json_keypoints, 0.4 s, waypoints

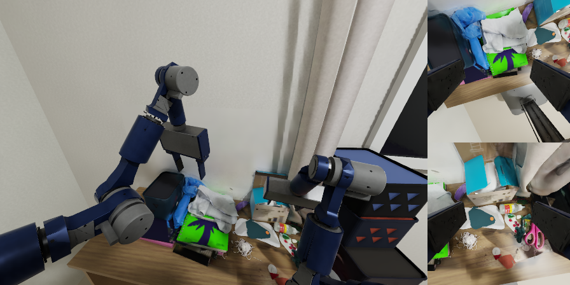R 497 -254 203, 50 -16 -85, -30 -95 0, 86. L 530 77 320, 18 -10 -98, -47 -88 1, 86. Base. Camera 106 0 621, 91 0 -41, 0 -100 1
{"right": {"points": [436.0, -234.0, 304.6, 512.7, -203.1, 202.7, 480.5, -304.1, 203.0]}, "left": {"points": [508.6, 88.9, 437.7, 505.4, 29.8, 320.7, 555.1, 123.4, 320.0]}, "base": [0.0, 0.0, 0.000]}

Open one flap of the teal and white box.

{"right": {"points": [492.2, -243.5, 277.6, 569.0, -184.1, 189.4, 549.8, -286.1, 167.8]}, "left": {"points": [508.5, 89.0, 437.7, 505.3, 29.9, 320.7, 555.0, 123.5, 320.0]}}
